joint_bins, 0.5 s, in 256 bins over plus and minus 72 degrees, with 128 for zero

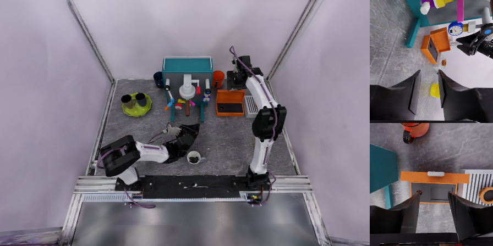R joints 6 120 117 -51 3 3, 511 -246 172, 59 3 -81, 5 -100 0, 55. L joints -64 91 35 34 -47 -90, 271 -19 131, 94 -24 -26, 17 -33 93, 32. Camera -171 29 951, 50 1 -87, 0 -100 -1

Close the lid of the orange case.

128 128 128 128 128 128 170 128 128 128 128 128 128 98
